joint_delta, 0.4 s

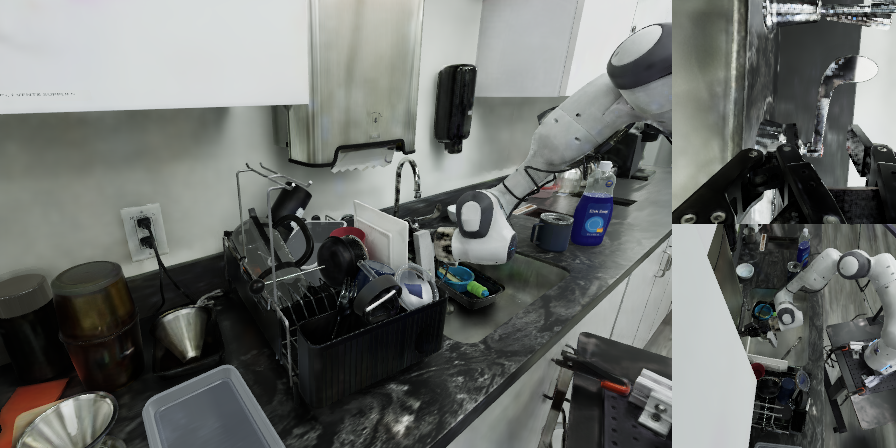R joints -70 61 40 -106 135 140 -103, 678 -296 218, 98 -5 -21, 21 -1 98, 41. Camera 244 552 622, 55 -76 -35, -81 -58 -1

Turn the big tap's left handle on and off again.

R500499496497475477509499
